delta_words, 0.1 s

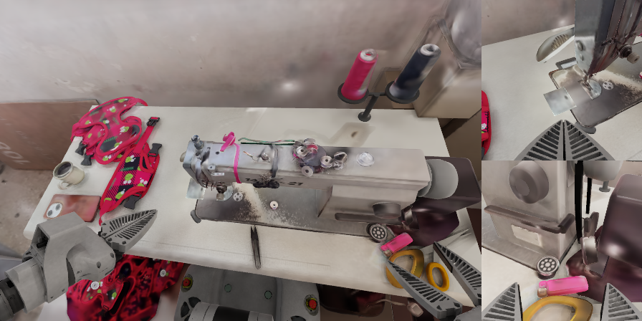R 289 546 34, -24 62 74, 95 0 30, 96. L -277 483 125, 42 67 62, 83 0 -56, 0. Camera 594, -12 88 46, 99 14 0

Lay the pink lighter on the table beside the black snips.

R right 1 down 2 away 2 tipaway 0 open 1 L right 0
